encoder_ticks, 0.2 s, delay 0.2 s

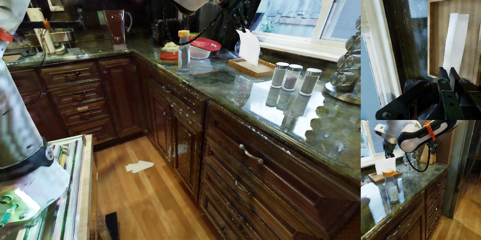R joints 27 37 -5 -73 -30 148 -43, 825 312 190, 68 -4 -73, -73 5 -68, 9. Camera 247 -413 293, 28 78 -55, 94 -35 -2
2358,2470,1986,1219,1712,3729,1560,9

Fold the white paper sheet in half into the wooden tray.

2346,2495,1989,1220,1712,3762,1549,0
